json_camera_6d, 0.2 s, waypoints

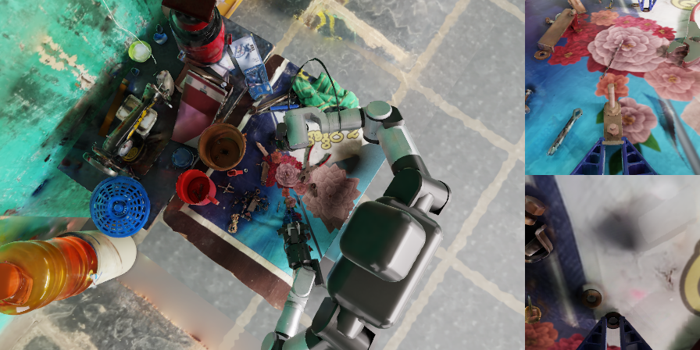R 120 -106 1511, 0 11 99, 99 -16 2, 12. L 105 141 1484, -15 -86 48, 99 -17 2, 15. Camera 1501, 0 -12 -99
{"right": {"position": [0.120, -0.106, 1.511], "rotation": [-0.162, -0.981, 0.109, 0.987, -0.161, 0.021], "gripper": 0.012}, "left": {"position": [0.105, 0.141, 1.484], "rotation": [-0.063, -0.475, -0.878, 0.986, -0.166, 0.019], "gripper": 0.015}}

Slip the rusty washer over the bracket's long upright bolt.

{"right": {"position": [0.119, -0.106, 1.491], "rotation": [-0.161, -0.981, 0.109, 0.987, -0.160, 0.020], "gripper": 0.000}, "left": {"position": [0.105, 0.141, 1.483], "rotation": [-0.061, -0.474, -0.878, 0.986, -0.165, 0.020], "gripper": 0.000}}
